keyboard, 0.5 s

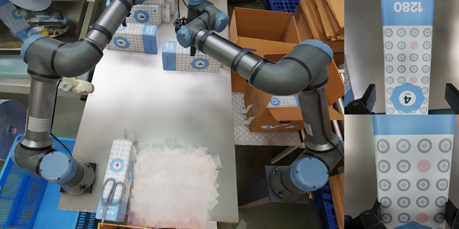R 100 937 845, 0 100 0, 7 0 100, 75. L -252 892 1012, 0 100 0, -13 0 -99, 88. Camera 1415, -1 90 44, 100 1 0

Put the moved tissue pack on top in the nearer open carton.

R> x40
